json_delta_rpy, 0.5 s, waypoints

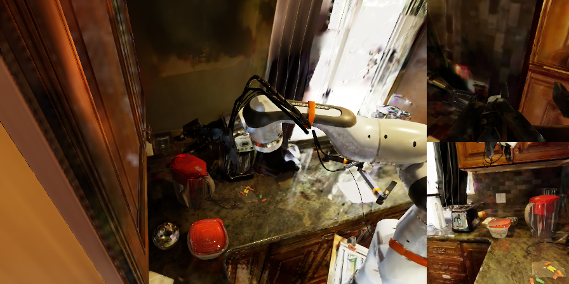R 707 180 530, 71 62 -32, 12 34 93, 52. Camera 303 596 922, 45 -70 -56, -84 -54 0

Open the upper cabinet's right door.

{"arm": {"position": {"x": 37.3, "y": 3.5, "z": 62.1}, "rotation": {"roll": 12.7, "pitch": 0.6, "yaw": -9.1}}}
